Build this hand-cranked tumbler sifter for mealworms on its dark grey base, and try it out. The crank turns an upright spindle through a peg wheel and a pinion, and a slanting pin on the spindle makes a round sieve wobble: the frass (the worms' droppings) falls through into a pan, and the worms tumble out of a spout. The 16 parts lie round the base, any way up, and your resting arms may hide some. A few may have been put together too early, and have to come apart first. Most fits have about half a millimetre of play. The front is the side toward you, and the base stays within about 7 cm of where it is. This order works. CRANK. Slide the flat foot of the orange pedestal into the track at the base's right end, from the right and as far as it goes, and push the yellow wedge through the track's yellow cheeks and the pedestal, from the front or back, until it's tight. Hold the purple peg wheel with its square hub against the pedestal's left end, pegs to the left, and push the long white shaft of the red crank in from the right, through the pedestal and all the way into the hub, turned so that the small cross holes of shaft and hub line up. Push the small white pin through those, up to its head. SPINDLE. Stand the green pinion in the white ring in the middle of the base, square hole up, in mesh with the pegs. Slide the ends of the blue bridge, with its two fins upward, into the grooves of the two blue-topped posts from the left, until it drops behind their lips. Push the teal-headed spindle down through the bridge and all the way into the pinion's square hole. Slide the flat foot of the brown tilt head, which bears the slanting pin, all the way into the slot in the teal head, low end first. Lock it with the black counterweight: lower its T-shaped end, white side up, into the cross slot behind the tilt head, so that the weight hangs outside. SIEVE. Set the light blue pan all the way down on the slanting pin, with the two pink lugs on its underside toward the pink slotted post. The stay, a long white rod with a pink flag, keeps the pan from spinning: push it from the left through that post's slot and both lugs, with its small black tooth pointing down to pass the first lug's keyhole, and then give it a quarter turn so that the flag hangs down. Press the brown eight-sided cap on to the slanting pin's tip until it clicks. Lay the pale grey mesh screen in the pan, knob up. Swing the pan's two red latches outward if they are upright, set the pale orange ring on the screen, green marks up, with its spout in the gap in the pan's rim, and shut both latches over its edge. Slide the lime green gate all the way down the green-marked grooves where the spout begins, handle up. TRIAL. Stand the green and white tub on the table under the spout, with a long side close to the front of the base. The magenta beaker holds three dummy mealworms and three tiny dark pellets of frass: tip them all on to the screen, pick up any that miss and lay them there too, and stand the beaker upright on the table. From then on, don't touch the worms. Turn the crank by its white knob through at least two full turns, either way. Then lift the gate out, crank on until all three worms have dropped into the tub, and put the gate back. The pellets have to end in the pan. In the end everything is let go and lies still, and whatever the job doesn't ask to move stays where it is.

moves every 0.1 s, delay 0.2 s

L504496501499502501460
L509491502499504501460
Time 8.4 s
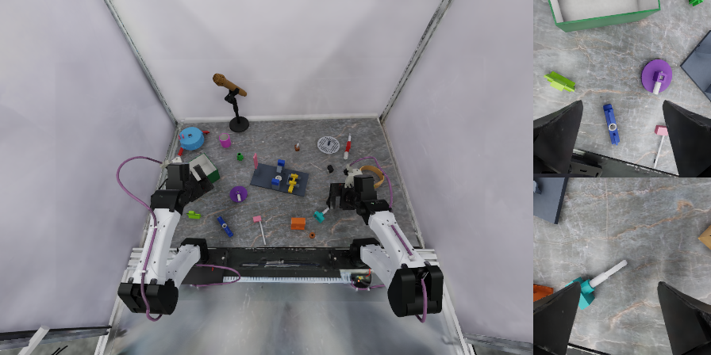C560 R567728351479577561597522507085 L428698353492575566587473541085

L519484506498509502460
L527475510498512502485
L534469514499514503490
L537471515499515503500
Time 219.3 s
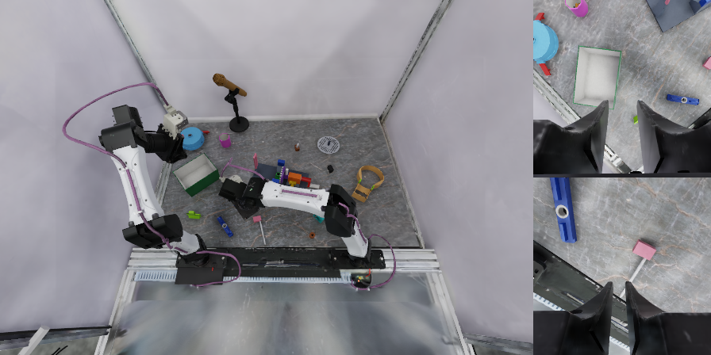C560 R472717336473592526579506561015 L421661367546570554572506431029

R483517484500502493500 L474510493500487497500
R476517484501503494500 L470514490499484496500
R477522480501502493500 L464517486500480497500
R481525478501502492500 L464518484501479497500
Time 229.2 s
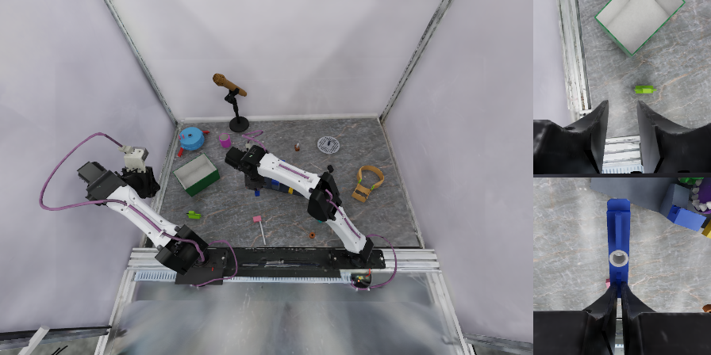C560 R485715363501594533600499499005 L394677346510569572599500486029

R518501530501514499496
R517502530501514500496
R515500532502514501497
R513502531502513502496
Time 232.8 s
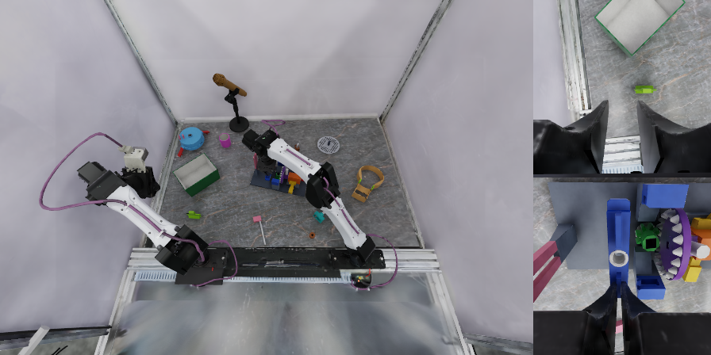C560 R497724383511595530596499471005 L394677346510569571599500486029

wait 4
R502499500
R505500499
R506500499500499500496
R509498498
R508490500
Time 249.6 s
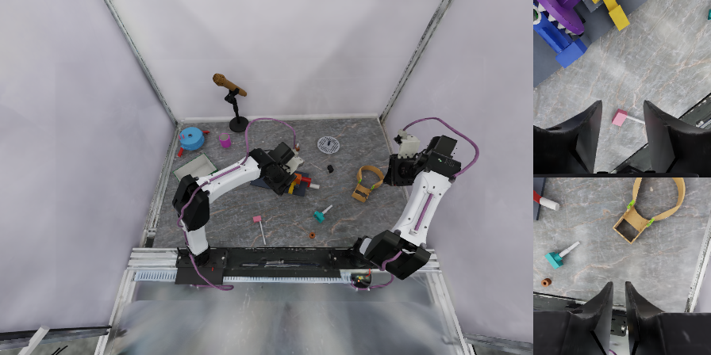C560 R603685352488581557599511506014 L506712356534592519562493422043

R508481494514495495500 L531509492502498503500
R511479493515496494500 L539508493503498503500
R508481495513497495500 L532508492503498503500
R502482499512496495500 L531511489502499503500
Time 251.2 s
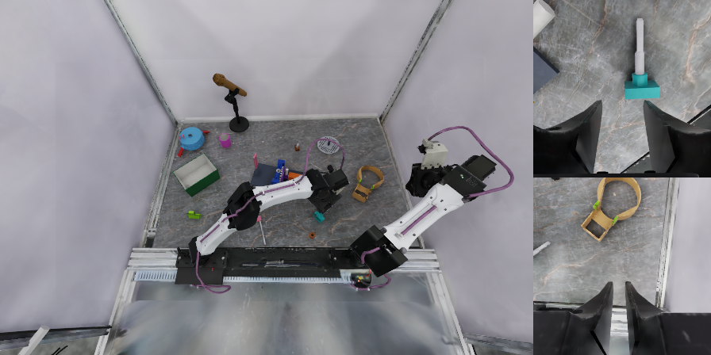C560 R615678343499573568600498504014 L546727344531593521560498420043

R497499504504499502500 L506507495503498503500
R498498503503499501500 L504506496503498503500
R499498502 L503505496503498503500
R500498501 L505506496503498502500
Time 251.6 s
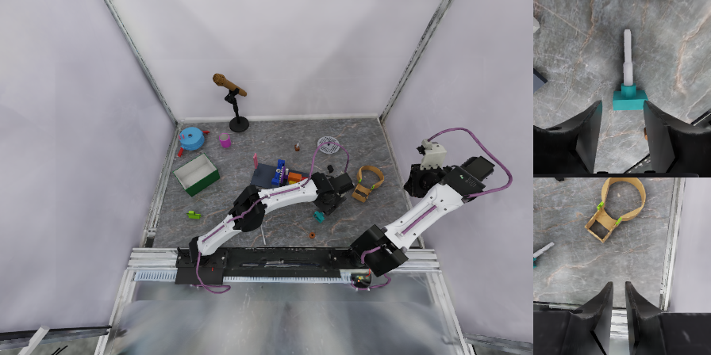C560 R615679344496572569600500505014 L550729342531593521560498420043

L506507495503498502500
L504507495503498502500
L503504497502498501500
L500502499501498500500
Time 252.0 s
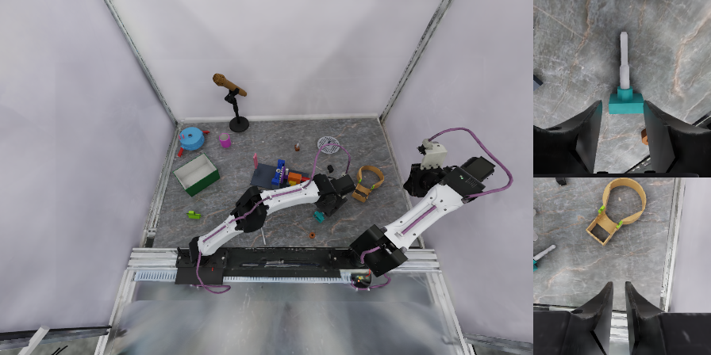C560 R614679345496571570600501506014 L551730341530593522561499421043

hold
hold
hold
hold
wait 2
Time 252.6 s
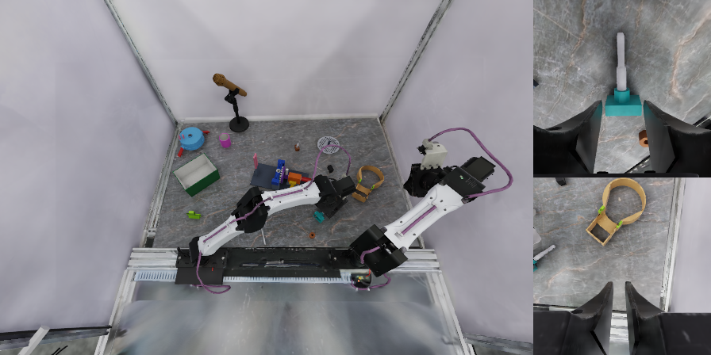C560 R614679345496571570600501506014 L552731341530593522561499421043

hold
L500498500
L501497499
L501497499
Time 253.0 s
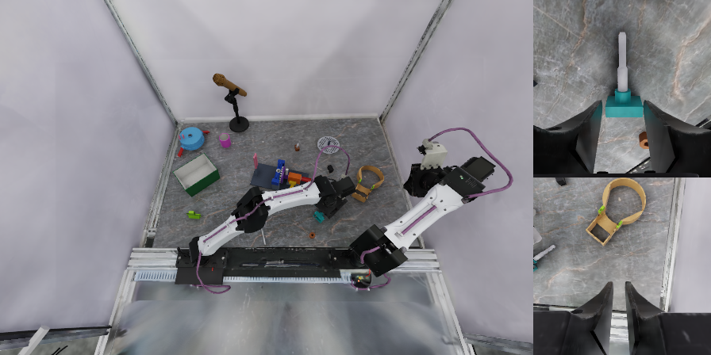C560 R614679345496571570600501506014 L551732341529593522562499422043

L501497499
L501497499
L501497499
L500497500
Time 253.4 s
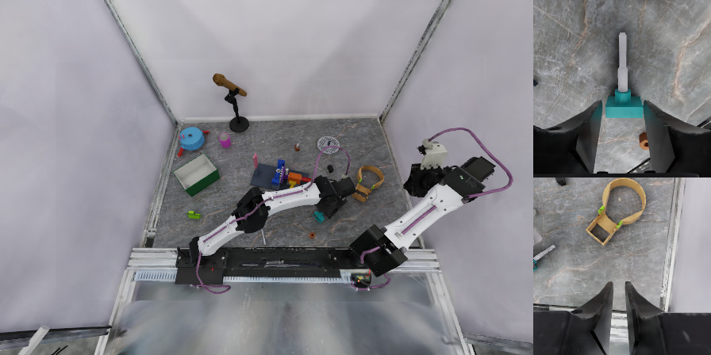C560 R614679345496571570600501506014 L551732341529593523563500422043

L500497500
L501506502
L502515503
L505518508
L507519512501500499500
L510517515
L509518514
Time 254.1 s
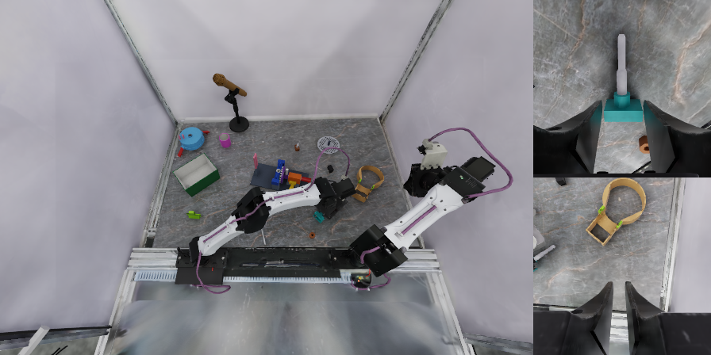C560 R614679345496571570600501506014 L552734341530592523562500422043

L507520513
L504520512
L503519512500501500500
L504517513
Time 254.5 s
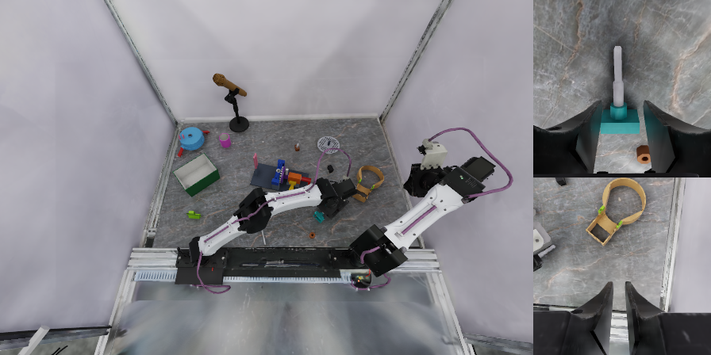C560 R614679345496571570600501506014 L554736342531592524562499422043

L502516509
L499517504499500502500
L497518502499500503500
L496518502498500504500
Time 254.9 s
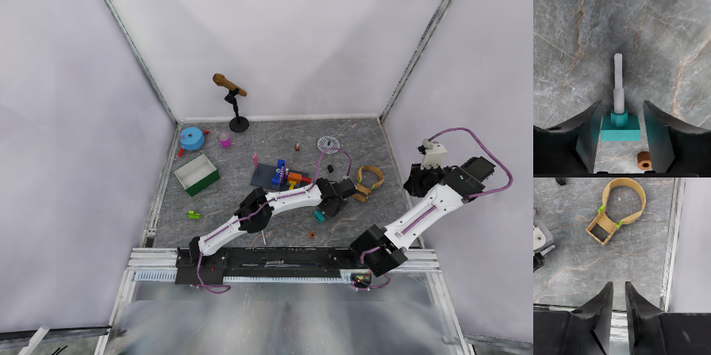C560 R614679345496571570600500506014 L555737343533591525562499422043

L495518503498500504500
L495518504498500504500
L495517503498500504500
L495516503499500504500
L496515502499500503500
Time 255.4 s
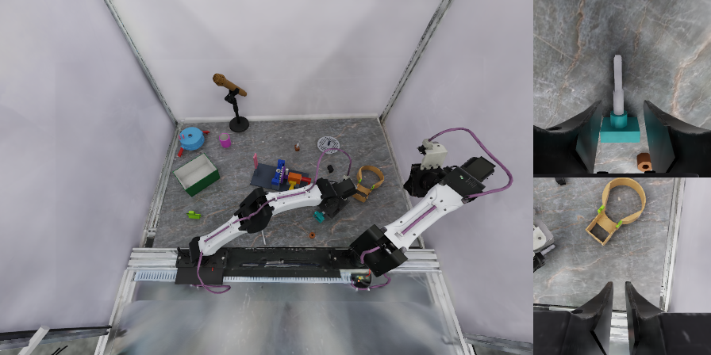C560 R614679344496571570600500506014 L556737343533591525562499422043

L497508502
L499501503
L500497503
L500497502
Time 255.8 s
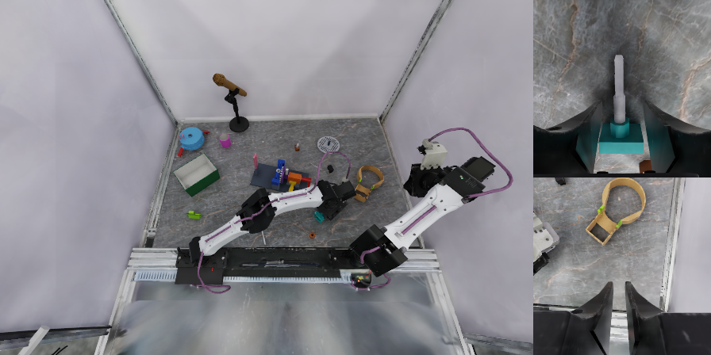C560 R614679344496571570600500506014 L555742343530592524562500422043

L501497501
L501497500
L501498499
L501498499
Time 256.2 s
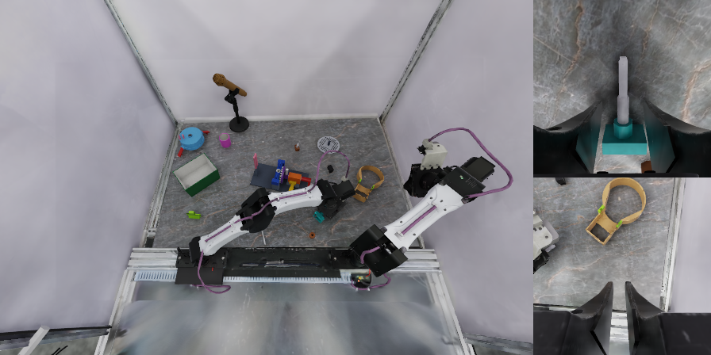C560 R614679344496571570600500506014 L554742344530592524563500422043

L501498499
L501498499
L501498499
L501498499
L501498500
L501498500
L501498500
L501498500
L501498499
L501498500
L501498500
L501498500500500500460
L501498500500500500460
L501498500500500500469
L500499500500500500489
L499501499499500501489
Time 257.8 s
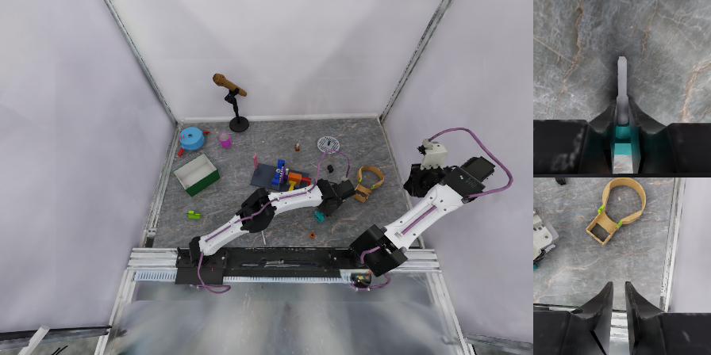C560 R614679344496571570600500506014 L555741344530592524563500422011

L499502499499500501489
L499502499
L499503499
L498505499
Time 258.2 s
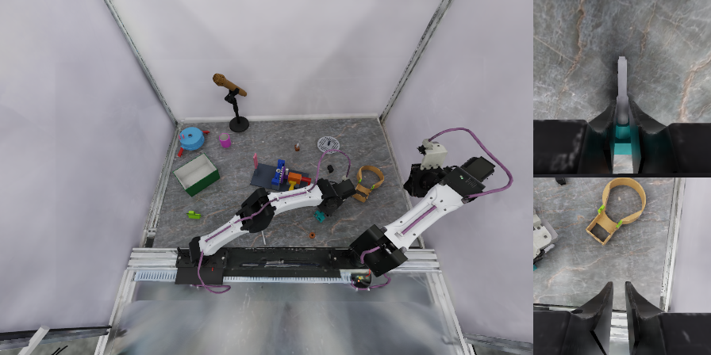C560 R614679344496571570600501506014 L555740344530592524563500422012

L499505499
L499505499
L499504500
L499504500
L499504500
L499504500
L499503500
hold
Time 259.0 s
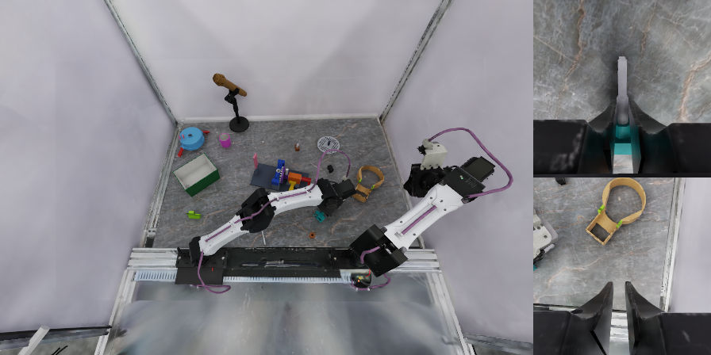C560 R614679344496571570600500506014 L555740344530592524563500422012

hold
hold
R494505503500497500534 L498496499
R488510505501494500534 L496492498499499501490
R477513507502489499525 L494484496497498500490
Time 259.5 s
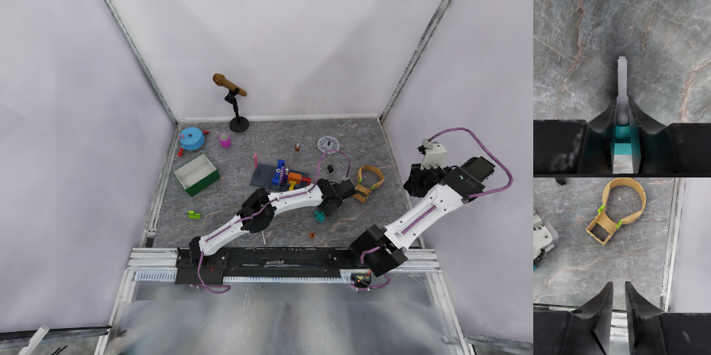C560 R614679344496571570600500506019 L554741344530592524563500422012

R469517508502485497500 L493475495496496499490
R461519510504480496500 L485472495494493500490
R458519512505477495500 L477470496492490501490
R471516510504483496500 L480470498493491500490
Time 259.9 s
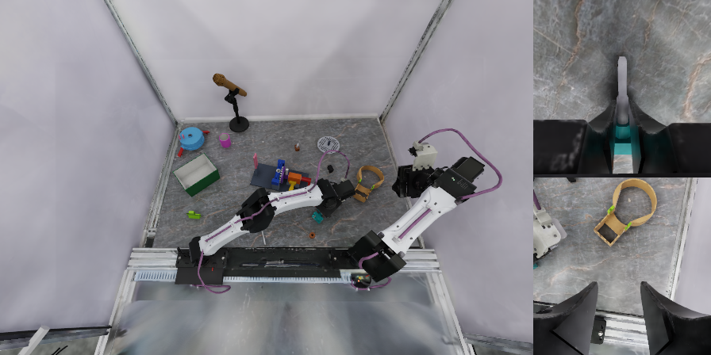C560 R608681346490571570599499514048 L552741342527594522563500422012

R470516511505482496500 L471467499492487501490
R469517512507480496500 L465465498491484500490
R473517510505483497500 L471468496492487500490
R470516509506481497500 L467468497491484500490
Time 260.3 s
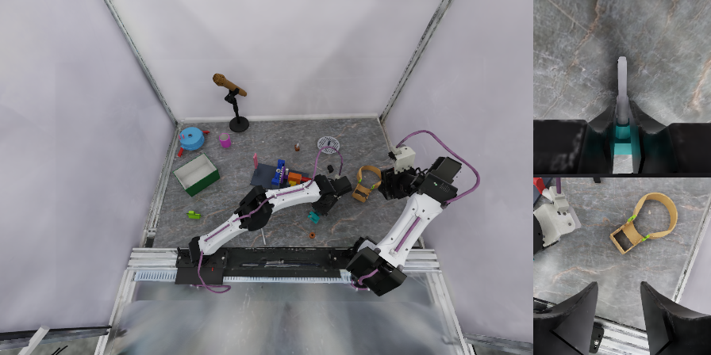C560 R597684349481569570595494532048 L546739343521596517570497428012

R468515511508479497500 L465468498490481499490
R473515510506482498500 L469475495491485500490
R468516509507480498500 L464474495491482500490
R467515509508479498500 L464472496491480500490
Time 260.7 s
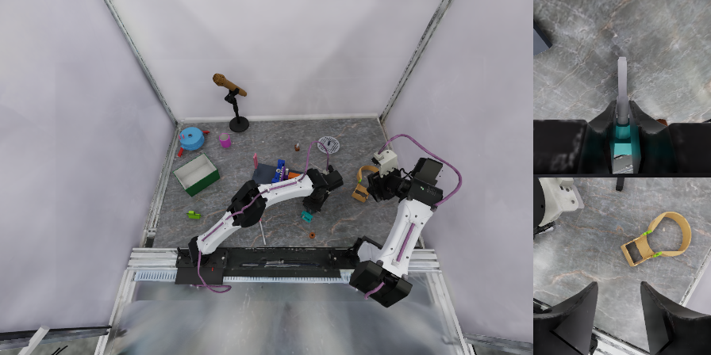C560 R587688351471567568587489548048 L537736343516598511579494440012

R472515508507482498500 L471476493492484499490
R468515507508480498500 L468474494491482499490
R467514508509479498500 L465475494491480500490
R458518508510474498500 L457476490489477502490
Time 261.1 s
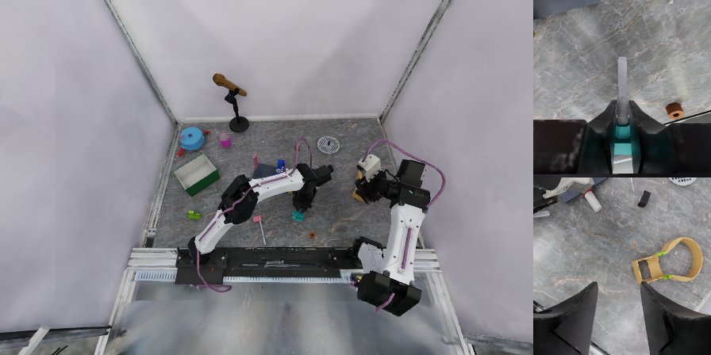C560 R578691352460565565576484562048 L527733343511599505588493454012

R454518506510472499500 L454475491488475502490
R454516507511473499500 L454475490488474502490
R454515506511473500500 L455476488488474502490
R452515505511473500500 L456477486487474503490
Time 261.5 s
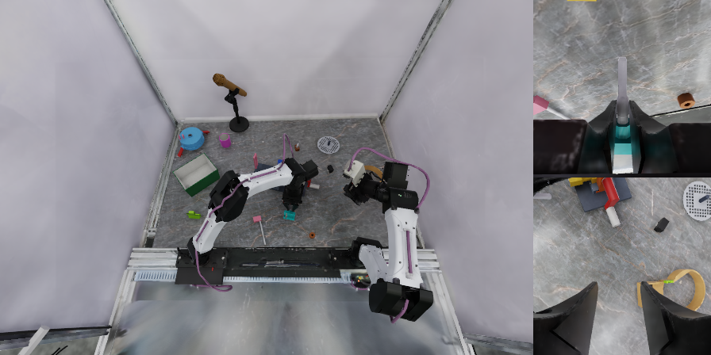C560 R566695354447562558559477577048 L515730343508600498596492474012

R452516504511473501500 L457478484487474503490
R450514502511473502500 L458479483487474504490
R450513500512473502500 L458480482487473504490
R463510501509480502500 L471482484490480503490
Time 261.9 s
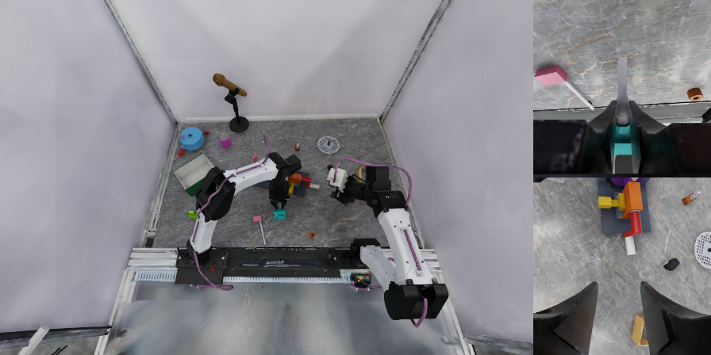C560 R551698354434558548537469588048 L503727343506599489600494499012

R463509499509481503500 L473483483490481503490
R461509497509480503500 L473484482490480503490
R465510495508482503500 L475486482490483503490
R461510491508480503500 L472485483490481503490
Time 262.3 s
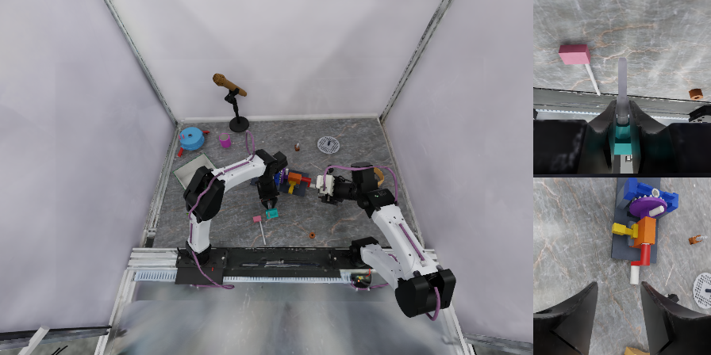C560 R538699354425554537518463591048 L494725342506598482598498519012

R460510491508480504500 L473483484490481503490
R464510491507482503500 L476486482491483503490
R461509488508481504500 L476485481490483503490
R460508487509481505500 L477485481490482503490
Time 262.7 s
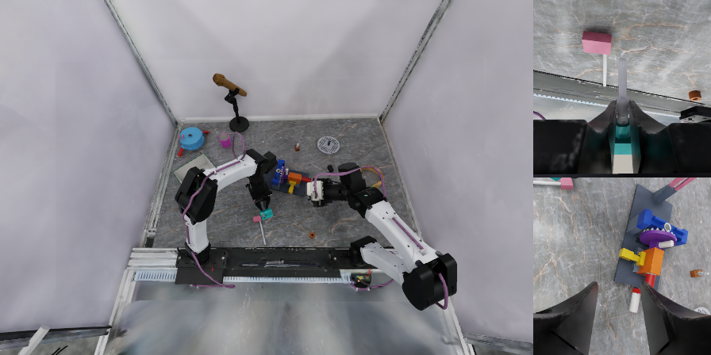C560 R527701352418551525502458591048 L487723340506597477593502536012

R462508486508482504500 L479486481490484503490
R460509483507481505500 L480486482490484503490
R459509482508481505500 L483487482491486503490
R461508481507482505500 L485488482491487502490
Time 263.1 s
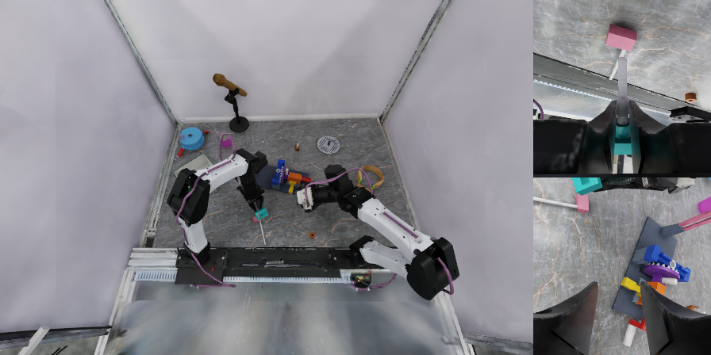C560 R515702348414548514487452587048 L481722339508596472587507549012

R459506480508482506500 L486488482492489502490
R459501481508482507500 L488488484493491502490
R459498482509483508500 L490489484493492502490
R463499482508484508500 L493490488495495501490
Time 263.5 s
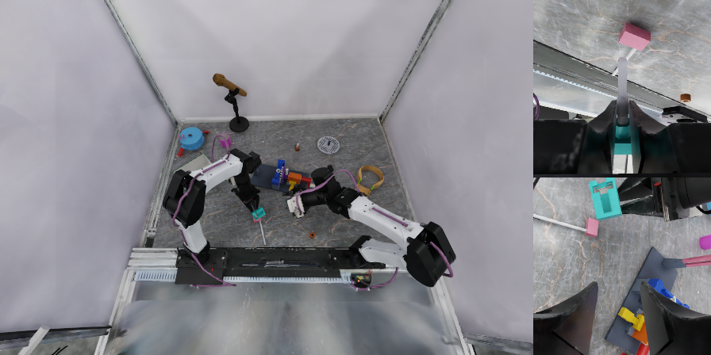C560 R503703343411545502475447581048 L478721338510595469581510557012

R467496485508486508500 L495492491497497500490
R472494487507488508500 L496492494
R476493489506490507500 L497492495499499500490
R481492491505492507500 L497492495
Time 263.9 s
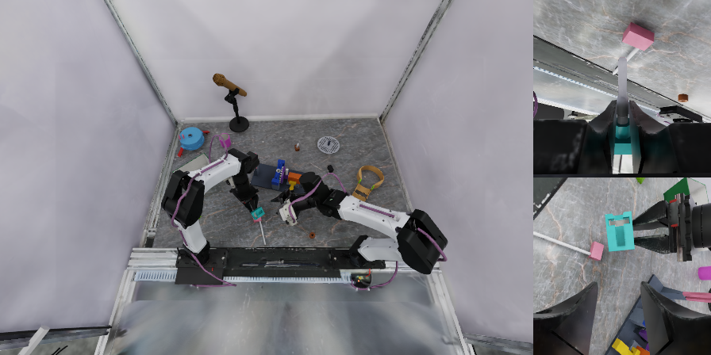C560 R493705338410543491466443575048 L477721338510594468579511560012

R482491492505493506500 L497492495
R483491493505493506500 L497492495
R483493492504493506500 L497492495
R484494492504493505500 L497492495
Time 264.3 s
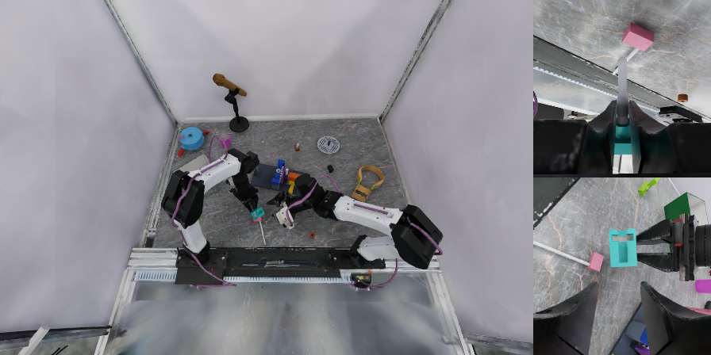C560 R489706335410541487463441572048 L477721338510594468579511560012

R487493493504494505500 L497492495
R491491495503496505500 L497492495
R495489497503497505500 L497493495
R496490497502497504500 L498495496
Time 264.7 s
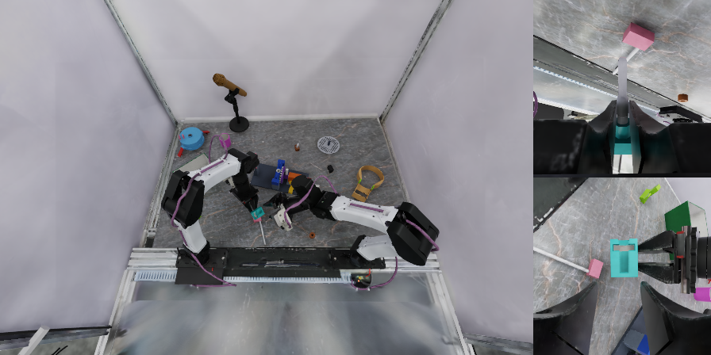C560 R486706334410541485461439570048 L477720338510594468579511560012

R496491497502497504500 L499497497
R496491497502497504500
R495491497502497504500
R495491497502497504500
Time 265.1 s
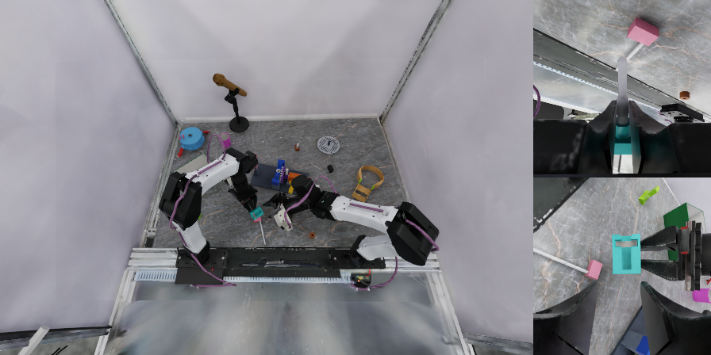C560 R486706334410540485461439569048 L476719337510594468579512560012

R495491497502497504500
R496491498502498504500
R497493499502499503500
R498494499502499502500
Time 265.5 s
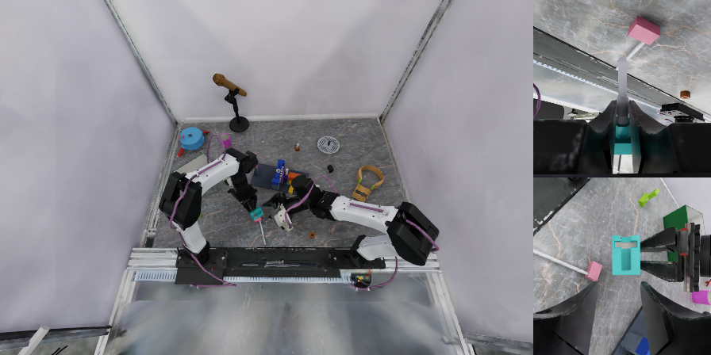C560 R486705334409539484461439569048 L476718337511594468579512560012

R499496499
R499497499
R499499499
R500500499
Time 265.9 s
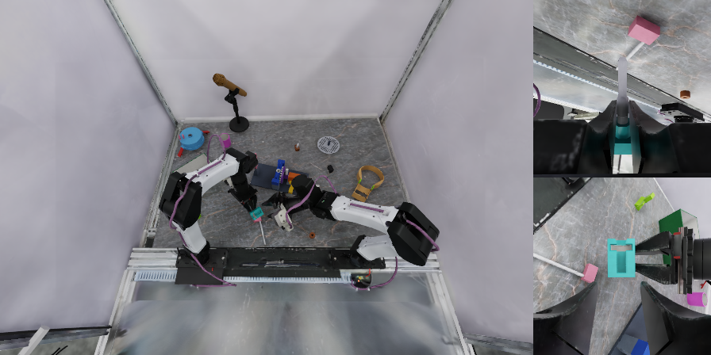C560 R485704334409538484462437567048 L476718337511594468579512560012

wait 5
R496503500499501499500
R492505501499502499500
R487506500
R484509502499503498500
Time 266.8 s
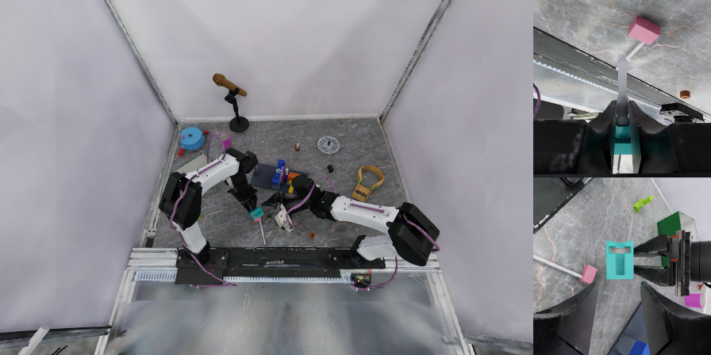C560 R485703333409537483462436567048 L476718337511594468579512560012

R485511504498504498500
R487510506498505498500
R489509506498505498500
R490508506498505499500
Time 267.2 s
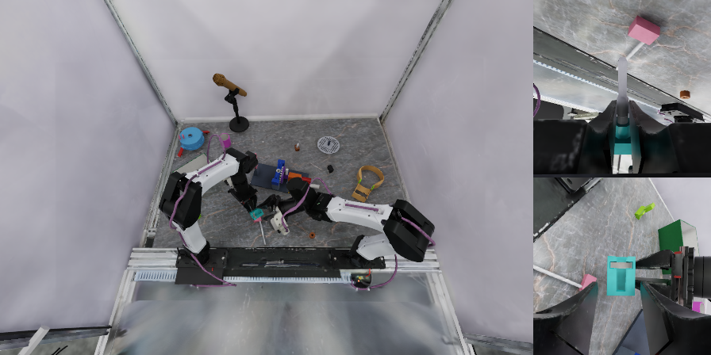C560 R481704331409537481460435565048 L476718337511594468579512560012

R490507506498505499500
R493507506498504499500
R495506504499503499500
R496505503499501499500
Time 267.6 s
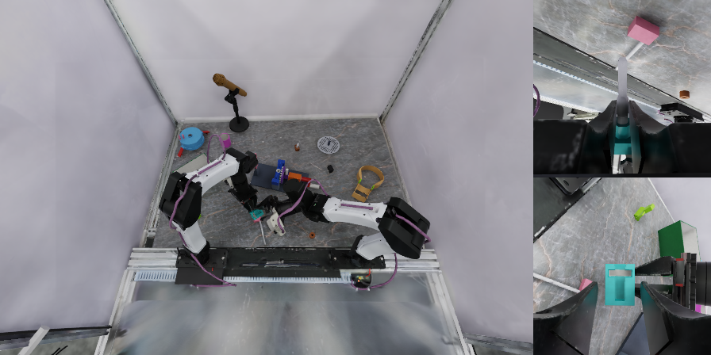C560 R478705331409537482461435566048 L476719337511594468579512560012

R497504503
R497505503
R498506503
R499507503
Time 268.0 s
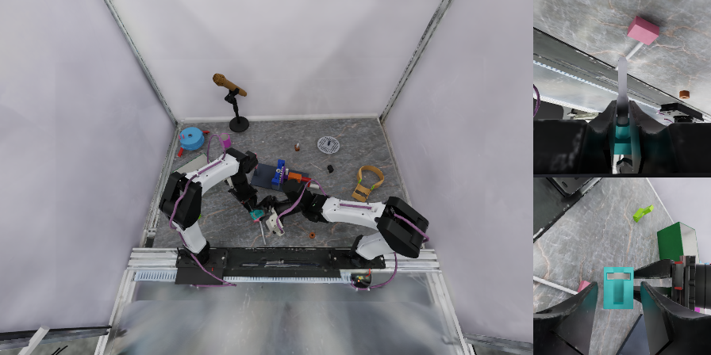C560 R477704331409536482461435565048 L476719337511594468579512560012

R499507503
R499507503
R499507503
R499504502
R500501502
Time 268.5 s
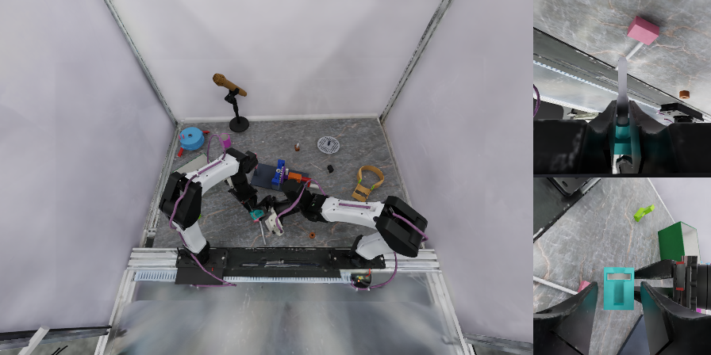C560 R477705331409537482461436566048 L476719337511594468579512560012

R500499502
R500498502
hold
hold
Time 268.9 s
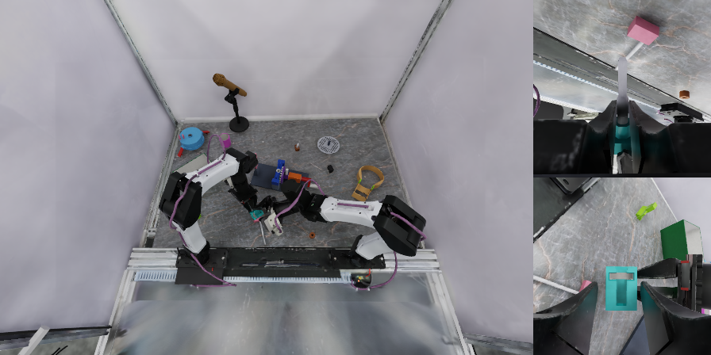C560 R477706331409538482461436566048 L476719337511594468579512560012

R500500501500500500460
R500500500500500500460
R500500500500500500464
R501500500500500500470
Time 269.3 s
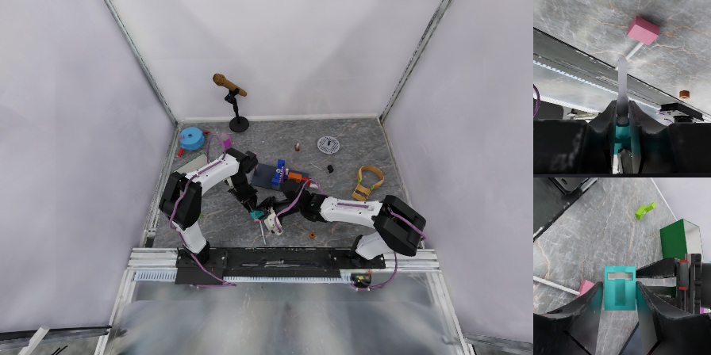C560 R477706331409537483461436567034 L476719337511594468579512560012

R501500500500500500470
R501500500500500500470
R500500500
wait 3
L500500500500501500514
L500500500500501500511
L500500500500500500510
